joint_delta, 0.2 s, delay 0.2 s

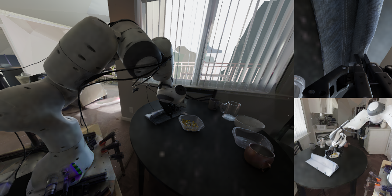R joints -35 52 42 -108 36 170 -38, 714 89 93, 41 52 -75, 1 82 57, 9. Camera 108 -425 530, 51 76 -40, 83 -56 1

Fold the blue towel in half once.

R500494500495507503499491
